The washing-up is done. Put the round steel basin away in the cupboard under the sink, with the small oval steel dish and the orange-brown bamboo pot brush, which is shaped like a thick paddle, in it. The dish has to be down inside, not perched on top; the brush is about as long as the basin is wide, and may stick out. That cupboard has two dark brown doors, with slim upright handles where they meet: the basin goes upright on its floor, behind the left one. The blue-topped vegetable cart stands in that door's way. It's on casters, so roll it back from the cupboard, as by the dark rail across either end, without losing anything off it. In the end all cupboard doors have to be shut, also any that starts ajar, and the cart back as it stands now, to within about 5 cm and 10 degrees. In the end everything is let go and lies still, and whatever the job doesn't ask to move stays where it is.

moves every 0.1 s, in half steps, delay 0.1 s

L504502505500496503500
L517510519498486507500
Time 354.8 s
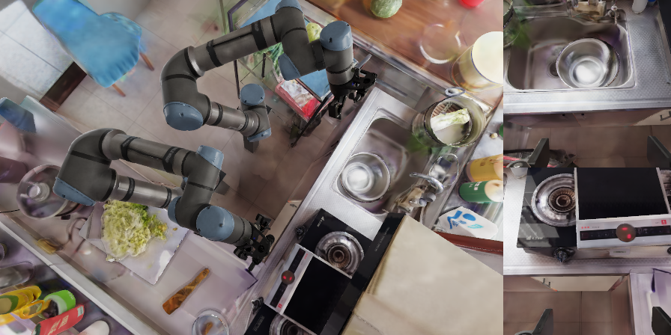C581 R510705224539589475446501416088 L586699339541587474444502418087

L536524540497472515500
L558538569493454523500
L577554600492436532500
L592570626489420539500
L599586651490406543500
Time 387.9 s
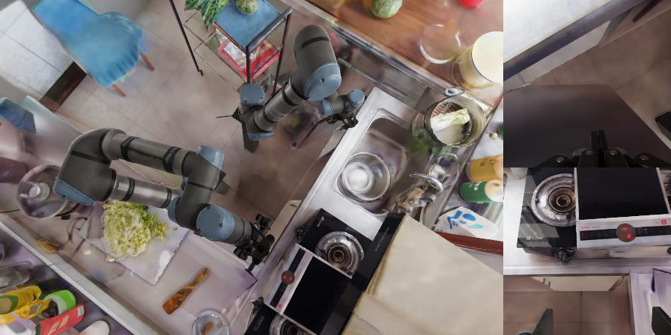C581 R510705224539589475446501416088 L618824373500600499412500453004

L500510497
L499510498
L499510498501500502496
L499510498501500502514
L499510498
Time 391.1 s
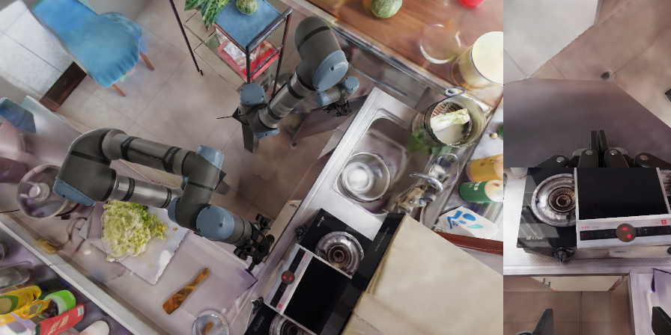C581 R510705224539589475446501416088 L614828394500600500405499469001

L492498549500514500500
L494498551500514500494
L496498551500514500486
L496498551500514500486
L498498552500514500486
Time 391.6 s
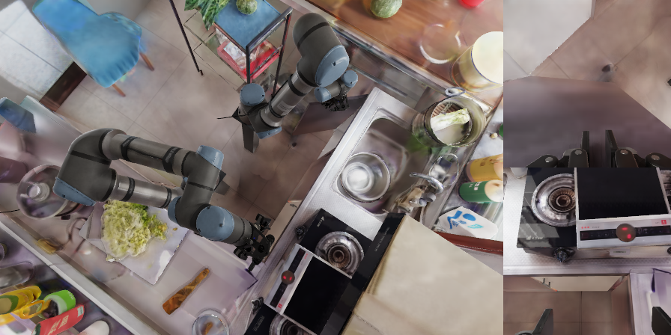C581 R510705224539589475446501416088 L614827401500600500403500476009

L496498551500514500494
L498500550500514500500
L500500548500516500500
L501500550500516500500
L504500550500516500496
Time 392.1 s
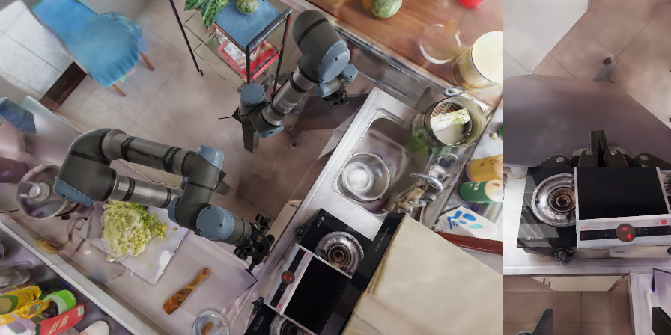C581 R510705224539589475446501416088 L614827408500600500401500483004

L504500550500516500514
L504500550500516500500
L504500550500516500500
L502500549498516501500
L505500549498516501494
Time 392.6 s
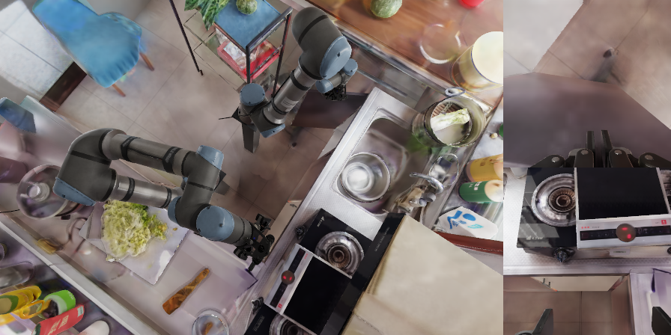C581 R510705224539589475446501416088 L614827416500600500400500492018

L508500549498516501486
L510500548500516500486
L512498549500516500486
L512500549500516500494
L512498549500516500500
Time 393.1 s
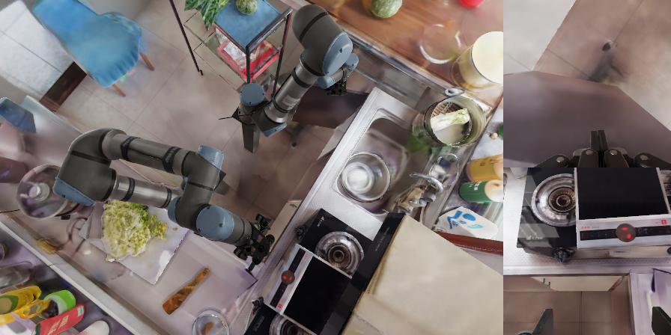C581 R510705224539589475446501416088 L616827422500600500400500499004

L511500547500516500500
L512500549500516500500
L514500547500516500496
L516500546500516500514
L517500548500516500500
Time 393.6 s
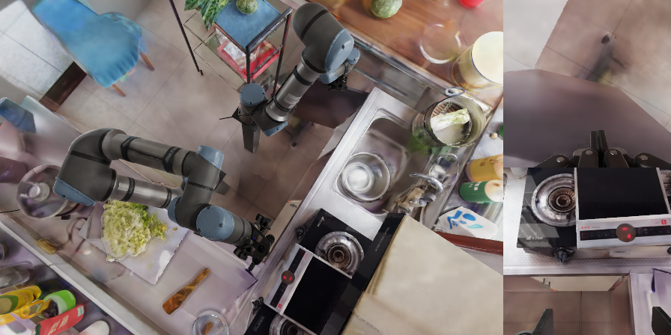C581 R510705224539589475446501416088 L618827430500600500400500508004

L517500548500516500500
L517500548500516500500
L517498548500516500494
L503480523498512501486
L491462502500508500486
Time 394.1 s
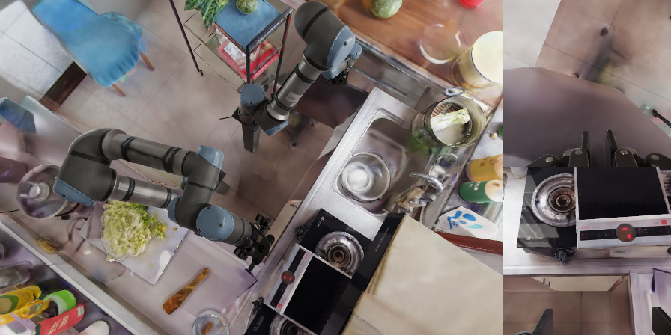C581 R510705224539589475446501416088 L621827436500600500401500516018

L489424473498512501522
L493388452500518500531
L504362436500528500536
L512346427500534500536
L525338425500542500525
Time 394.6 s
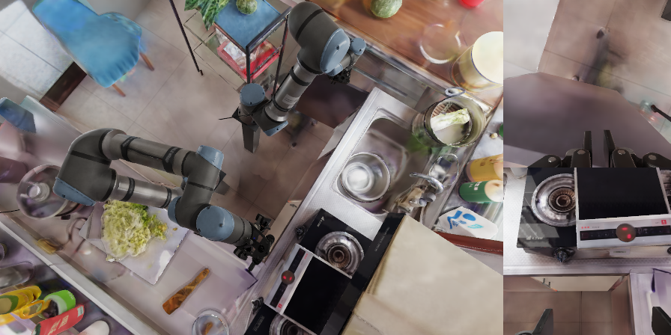C581 R510705224539589475446501416088 L620816432500600500403500524022

L524372443500534500510
L532370443500538500500
L539366442500542500500
L547352436500548500500
L553340431500552500500
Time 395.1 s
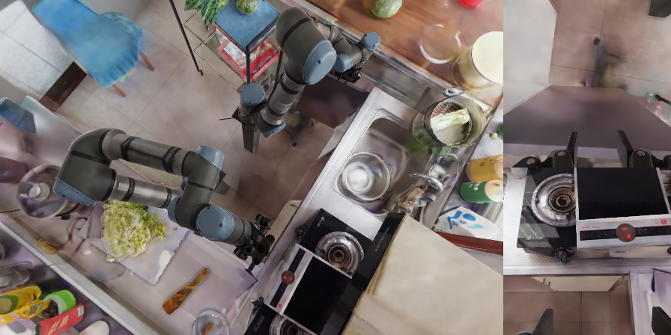C581 R510705224539589475446501416088 L626793422499600500411500545040

L541374445500540500500
L543370444500542500500
L544366443500542500500
L548352438500548500500
L551340432500552500500
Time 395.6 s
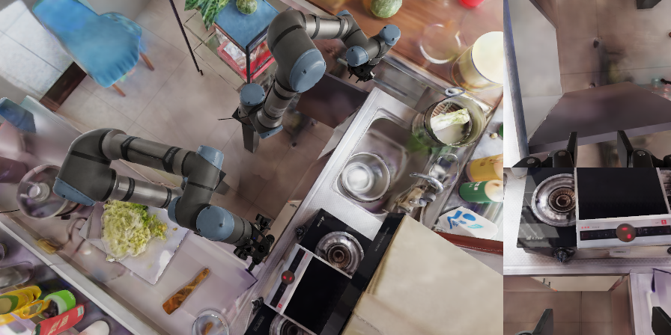C581 R510705224539589475446501416088 L633773413499600500423500564040

L540372447500540500500
L541368445500542500500
L528406461502530499500
L519434473502522499500
L511460484502512499500
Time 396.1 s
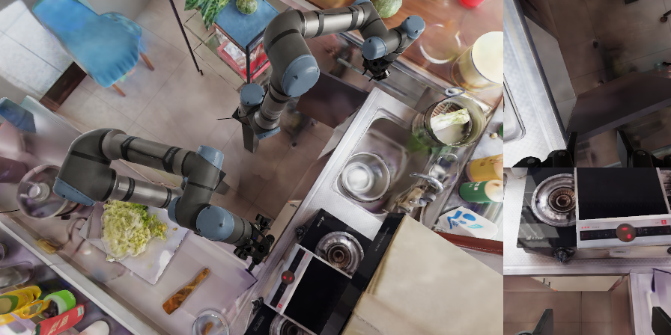C581 R510705224539589475446501416088 L639754405499600500438499579040

L504478492500506500500
L502488496
L499492498
L499496498
hold
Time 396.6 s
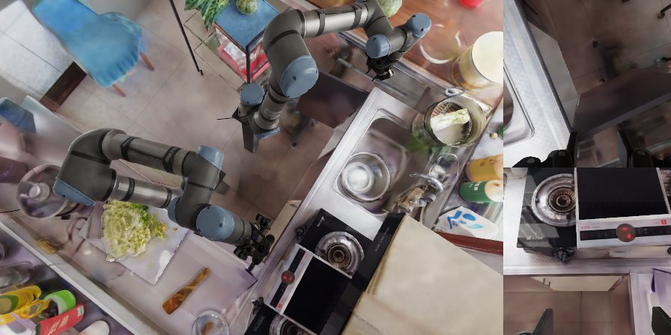C581 R510705224539589475446501416088 L640752404499600500440499580040

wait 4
R502502493
R510504477501504504500
R519512450502510509500
R531522413504516515500
R536538371506522518500
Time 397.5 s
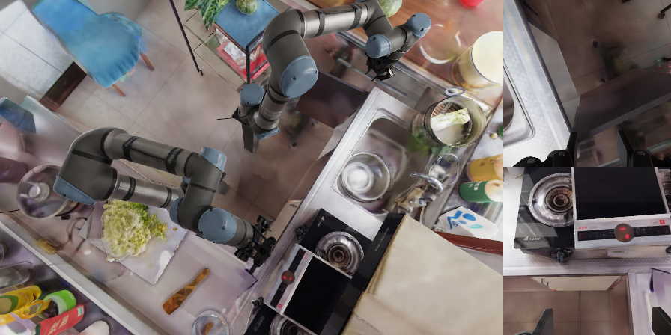C581 R512705220537590475444500417088 L640752404499600500440499580040

R538560327510526523500
R530586284512532526500
R511616243516536528500
R502600291514528522500
R478626269517530522500
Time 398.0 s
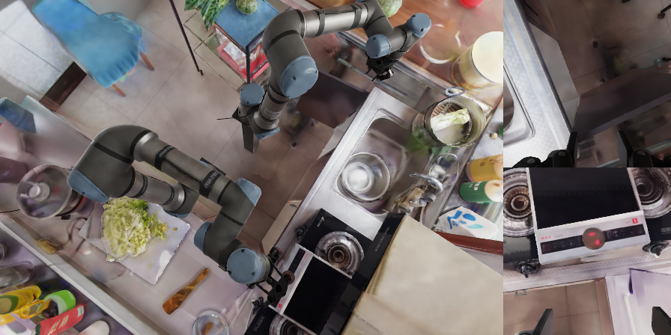C581 R517717191521595476432496427088 L640752404499600500440500580040

R448654250520532520500
R450628298517526515500
R419662274519528515500
R433624335516520511500
R401656313519524511500
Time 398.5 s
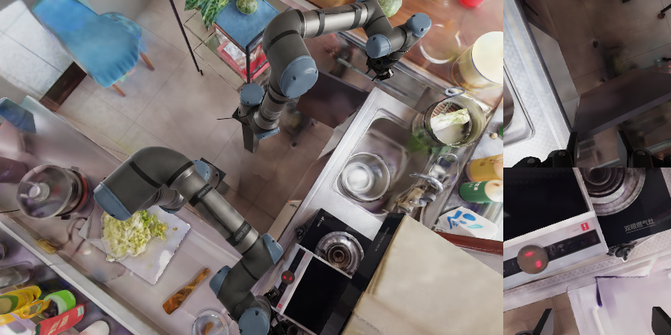C581 R511735162510598482423496436088 L640752404499600500440500580040

R421620362515518509500
R386656340517522509500
R357682332520526510500
R378652365518520507500
R359668367518522507500
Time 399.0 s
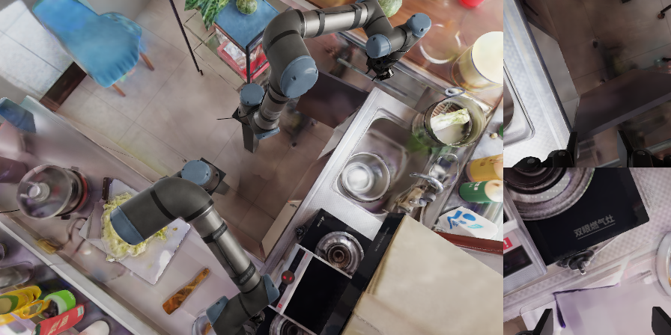C581 R496757137503599490417497445088 L640752404499600500440499580040

R357664383518520504500
R360656398515520503500
R384628423514516502500
R420588448508510501500
R451554470506506501500
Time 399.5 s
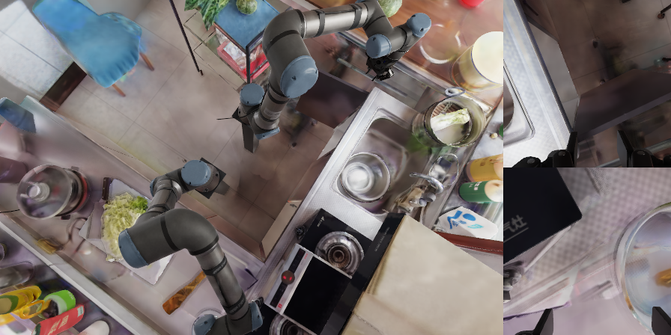C581 R474781120500600499411499454088 L640752404499600500440499580040

R475528484
R488514491
R494508495
R496504498
hold
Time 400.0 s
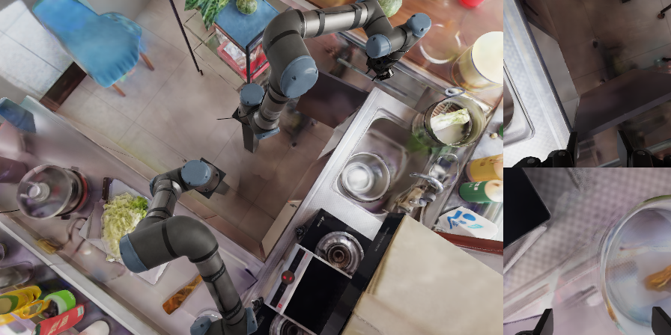C581 R471785118500600500411500455088 L640752404499600500440499580040

hold
hold
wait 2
R500506500500494500460
R499512498500486500460
R498524497500474500460
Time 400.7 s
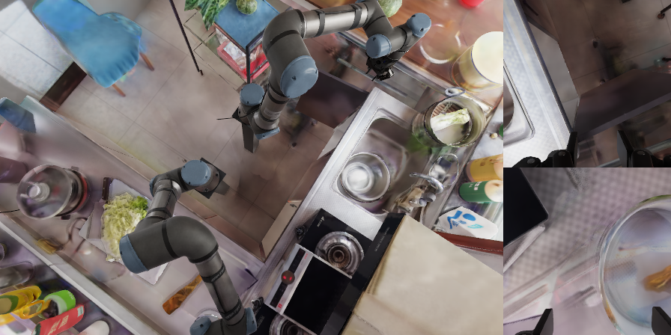C581 R471785118500600500411500454088 L640752404499600500440499580040

R496534495500466500490
R495534496500466500460
R496538498500472500467
R496542498500480500482
R497546500500486500482
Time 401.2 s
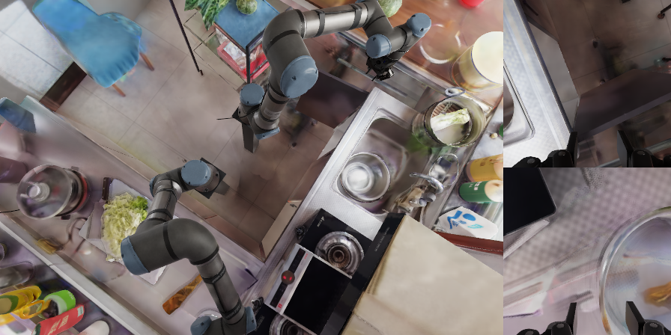C581 R471790117500600500419500441044 L640752404499600500440499580040

R497550500500488500486
R498552501500490500495
R498542501500492500500
R498530501
R498518501
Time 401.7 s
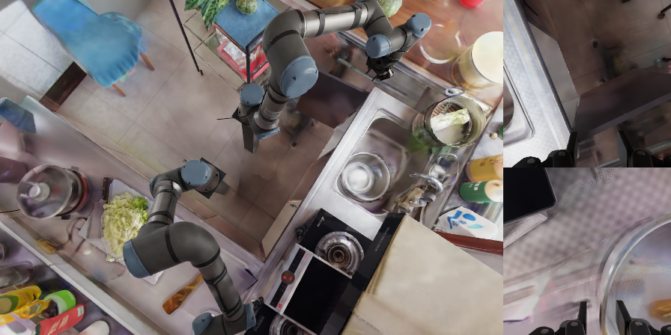C581 R471796117500600499423500437030 L640752404499600500440499580040

R498510501501498502470
R500506503501500502470
R500504503501500502470
hold
R500500503500500500478
